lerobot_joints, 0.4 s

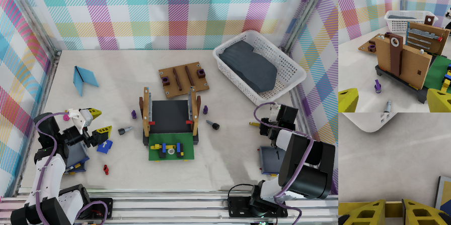R joints -20 84 29 5 -6 -6, 318 -403 34, 62 -12 -78, -20 -98 0, 15. L joints 18 55 23 -1 69 31, 259 226 191, 58 -79 -20, -80 -60 0, 69. Camera -159 -6 967, 50 1 -87, -1 -100 -1
{"right_j1.pos": -19.7, "right_j2.pos": 84.3, "right_j3.pos": 28.6, "right_j4.pos": 4.9, "right_j5.pos": -6.0, "right_j6.pos": -5.6, "right_grip.pos": 16, "left_j1.pos": 18.2, "left_j2.pos": 54.8, "left_j3.pos": 23.0, "left_j4.pos": -1.0, "left_j5.pos": 68.6, "left_j6.pos": 31.1, "left_grip.pos": 74}

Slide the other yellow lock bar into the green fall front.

{"right_j1.pos": -2.1, "right_j2.pos": 61.6, "right_j3.pos": 23.2, "right_j4.pos": -10.9, "right_j5.pos": 2.8, "right_j6.pos": 4.9, "right_grip.pos": 0, "left_j1.pos": 18.2, "left_j2.pos": 54.8, "left_j3.pos": 23.1, "left_j4.pos": -1.0, "left_j5.pos": 68.6, "left_j6.pos": 31.1, "left_grip.pos": 75}
